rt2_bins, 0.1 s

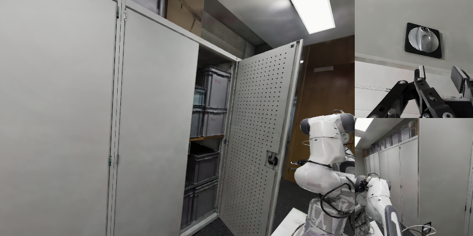R 231 -453 449, 92 37 -15, -4 -29 -96, 44. Camera -48 903 835, 80 -59 -9, -58 -81 9

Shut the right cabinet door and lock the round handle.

0 130 127 127 131 127 128 126
